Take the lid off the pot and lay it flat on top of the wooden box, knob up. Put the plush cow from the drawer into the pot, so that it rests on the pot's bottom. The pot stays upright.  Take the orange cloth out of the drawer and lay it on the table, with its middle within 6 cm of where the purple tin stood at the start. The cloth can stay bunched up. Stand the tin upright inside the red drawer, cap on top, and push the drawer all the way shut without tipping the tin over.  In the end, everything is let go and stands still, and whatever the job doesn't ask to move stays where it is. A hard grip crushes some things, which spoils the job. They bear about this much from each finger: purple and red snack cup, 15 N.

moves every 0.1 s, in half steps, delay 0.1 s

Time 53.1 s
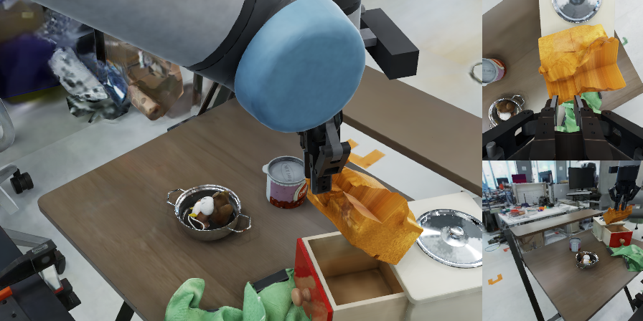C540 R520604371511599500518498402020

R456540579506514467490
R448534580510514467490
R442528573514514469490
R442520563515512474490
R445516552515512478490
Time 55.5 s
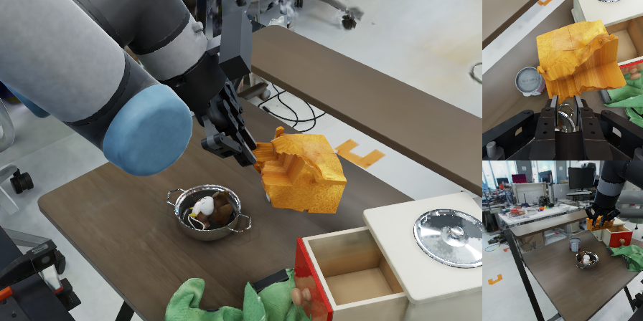C540 R502616397546588508496511401019

R499528508500510500490
R499530506500510498490
R501530506500510500490
R501528506500510500490
R501528504500510500490
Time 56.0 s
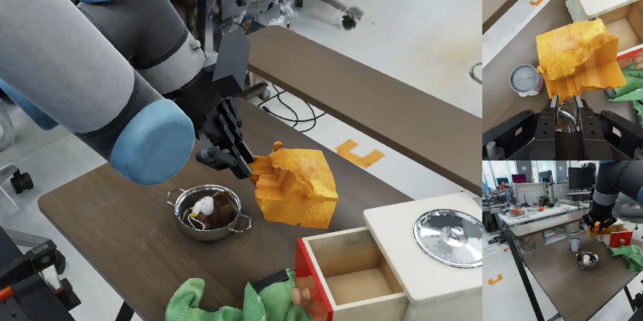C540 R501623398547588504489511401019

R500530500500508500490
R502530500
R502528500
R504528502
R502530500
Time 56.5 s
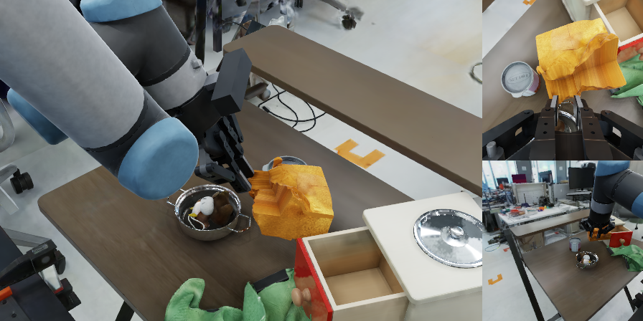C540 R501630398546589502485510402019

R502532500
R502530500
R502530500
R502530500
R500530500
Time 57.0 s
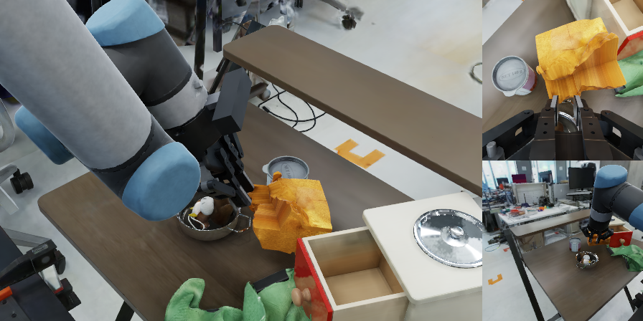C540 R501637398546589502485510402019

R502530500
R502526500
R502522500
R502516500
R502512500
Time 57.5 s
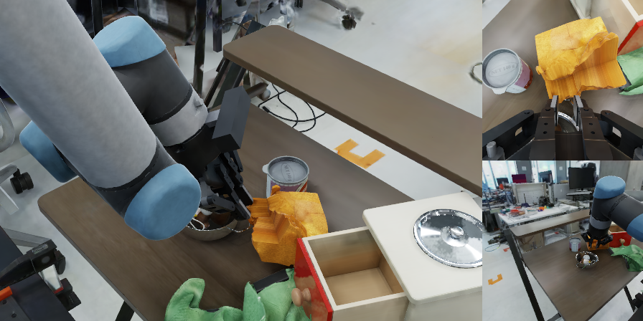C540 R501643398546589502485510402019

R504506500500500498540
R504502500500500498540
R502500500500500500540
R502500500500500500531
R502488500500500500540
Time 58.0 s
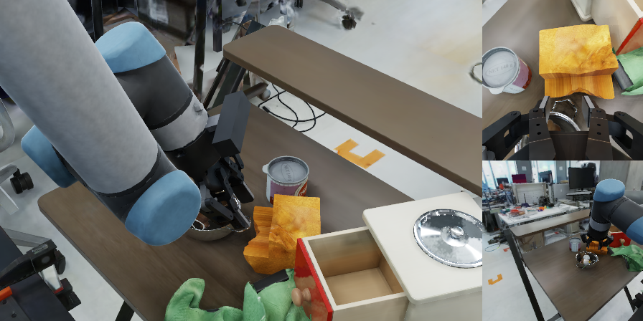C540 R501644398547588502485510402046

R504474500500500498534
R502466500500500500524
R500464500500500500512
R500464500
R500462498
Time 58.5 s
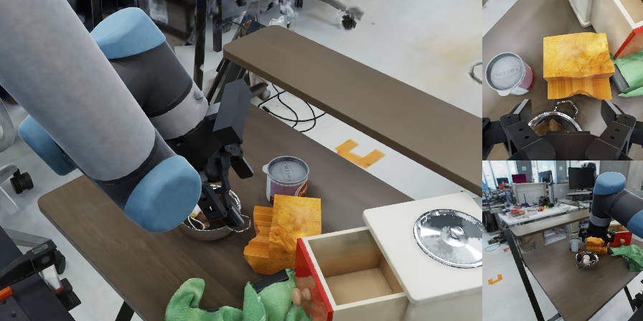C540 R501639399547588502485510402085

R500462498
R500462498
R500476498
R500488498
R500496498
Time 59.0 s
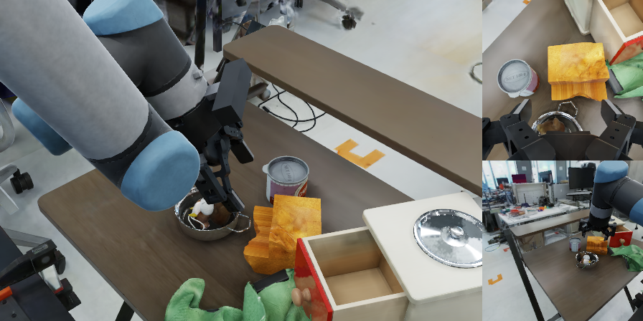C540 R501633399547588502485510402085

R500496498
R500496498
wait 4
R503502504498498502500
R512506516495494507500
R524512531492488513500
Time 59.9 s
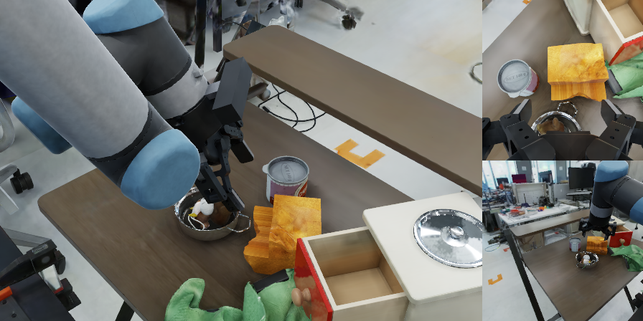C540 R502633399546589502485510402085

R536520547491482521500
R543522556489476527500
R547520560488474533500
R547514560490472535500
R543506556492472535500
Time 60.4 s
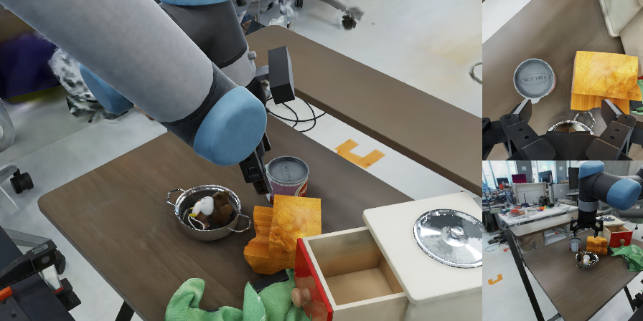C540 R510635410528596501501500400085

R538500551494474533500
R531494542496476532500
R526492535497480528500
R519492525499484522500
R512498516498492514500
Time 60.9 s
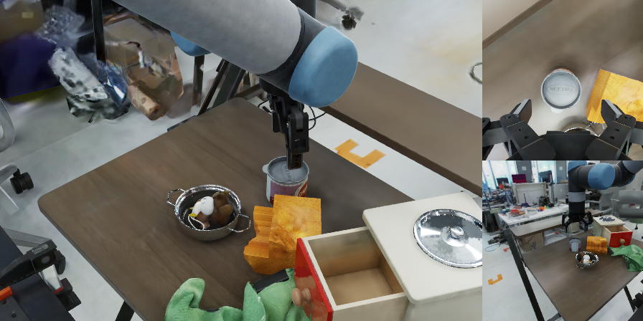C540 R518633421503600500521499402085

R505504505499496506500
R502508502
R500508500
R500508500
R500508500
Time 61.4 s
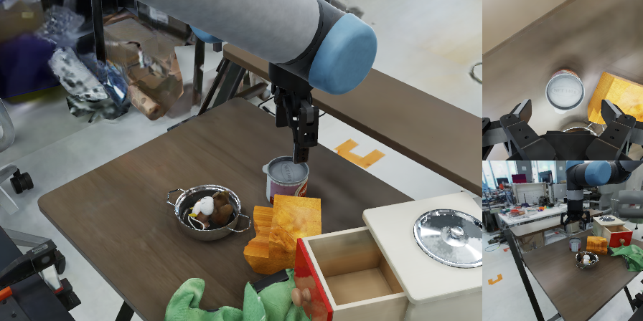C540 R518633421500600500523500403085

R500506500
hold
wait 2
R500512502
R498524502
R498532502
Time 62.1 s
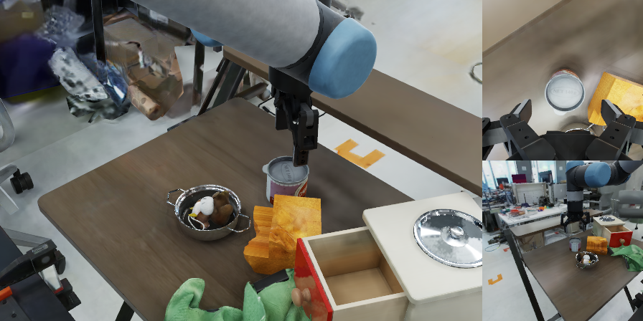C540 R518634421500600499523500403085

R496532500
R496534500
R496536500
R496532500
R496528500
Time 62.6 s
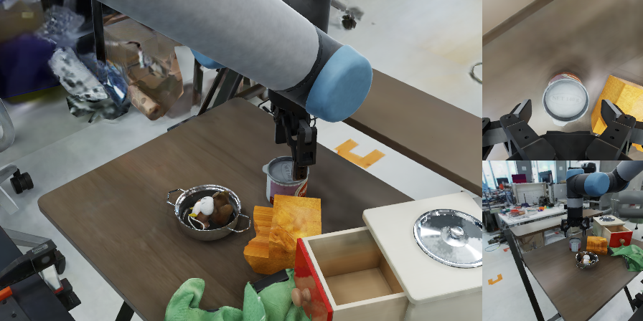C540 R519641421500600500523500403085

R496520500
R496518500
R496510500500500500478
R496506500500500500478
R496502500500500500481
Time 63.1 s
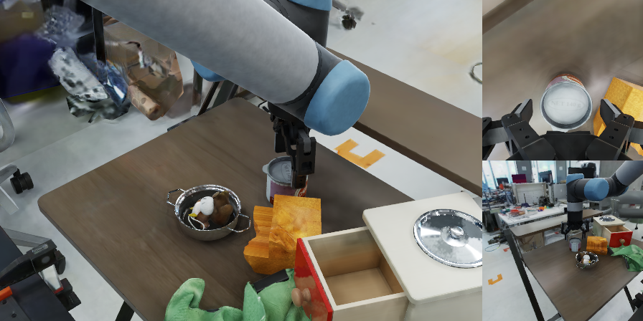C540 R519645421500600500523500403076

R496502500500500500495
R496502500
R496500500
hold
hold
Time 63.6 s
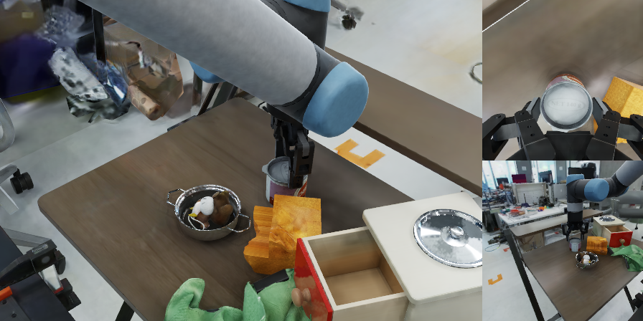C540 R518645421500600500522500403063

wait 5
R500488500
R500476500
R502468500
R502468502
R502468502
R504466502
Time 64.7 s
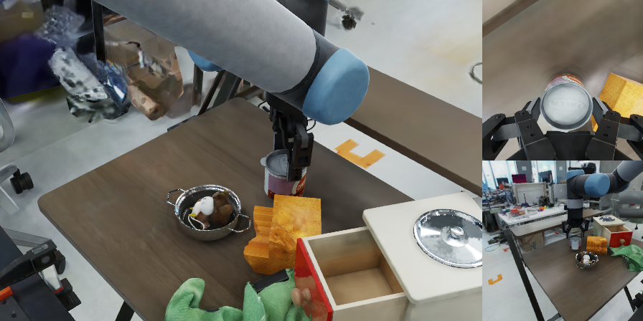C540 R517641421500600499523499403063

R506464503
R506464503
R506464503
R506462503
R506462503
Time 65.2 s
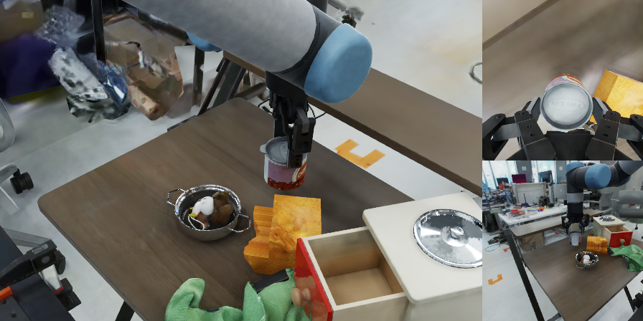C540 R517634421500600499523499403063

R506462503
R506464503
R506464503
R506462503
R506462503
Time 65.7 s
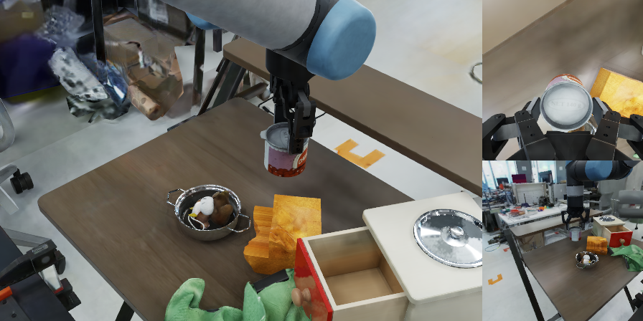C540 R517628421500600499523499403063

R508462503
R506464503
R506474503
R506484503
R508492503
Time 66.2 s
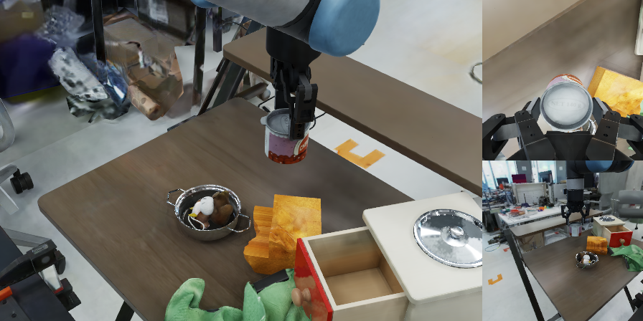C540 R517622421500600499523499403063

R506492503
R506494503
R506494503
R504496502
hold
hold
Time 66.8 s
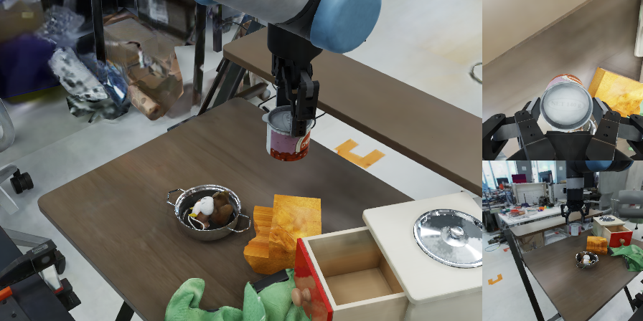C540 R518621421500600500523500403063

hold
R518492466500510500500
R553476384500534500500
R582458280500564500500
R582450216500584500500
R547468304500558500500
R525476332500550500500
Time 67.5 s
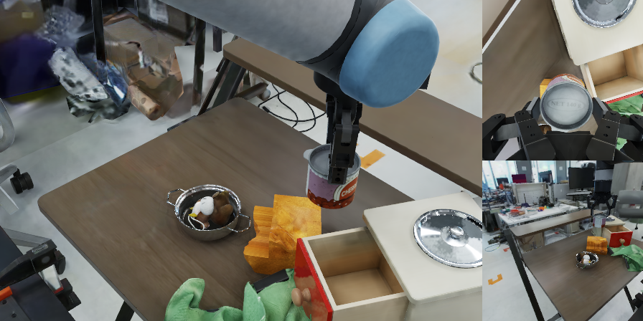C540 R530614385500600500485500401063

R510486384500534500500
R506488402500528500500
R501498474500508500500
hold
hold
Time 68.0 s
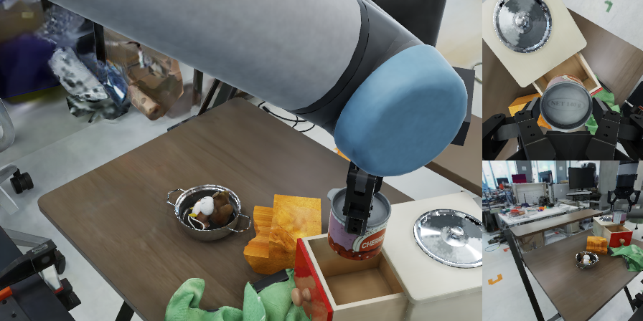C540 R533611365500600500465500406063

hold
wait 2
R500514498
R500524496
R500534496500498502500
R500536496
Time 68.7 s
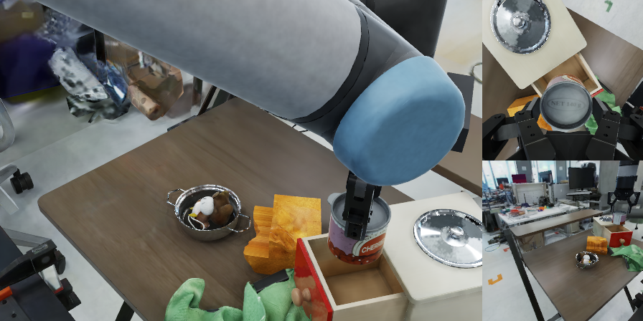C540 R533613365501600500465500406063

R500538498
R500536498
R498538500
R498538500
R498540500
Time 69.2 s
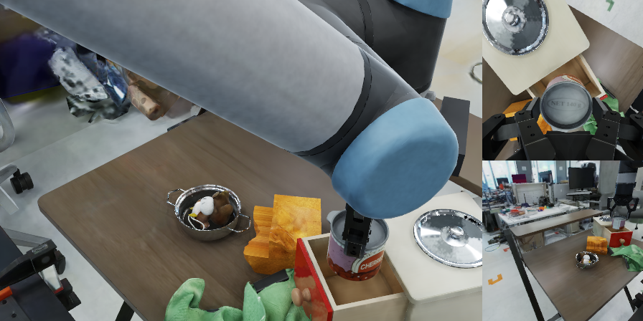C540 R533620364500600500466500406063

R498538500
R496538500
R496538500
R496540500
R498540500
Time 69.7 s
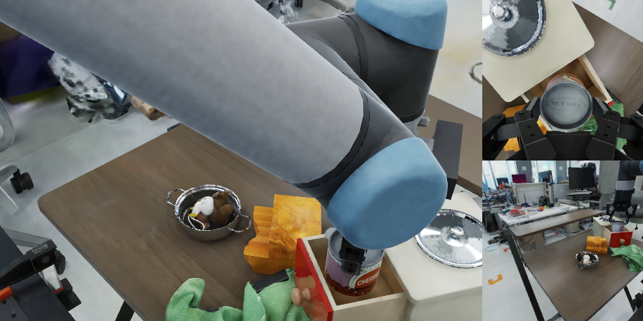C540 R533628364500600500466500406063

R496540500
R496538500
R496538500
R496538500
R496536500
